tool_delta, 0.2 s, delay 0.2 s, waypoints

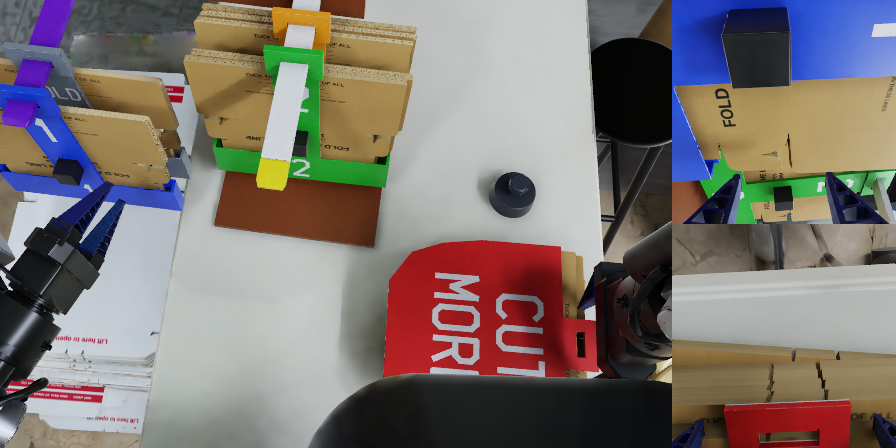R 308 818 153, 0 100 0, -10 0 -99, 95. L -273 744 318, 43 3 90, 1 -100 3, 49. Camera 891, 0 93 36, 100 0 0

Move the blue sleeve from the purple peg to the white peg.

R500501500500500500501 L557494474501497499501
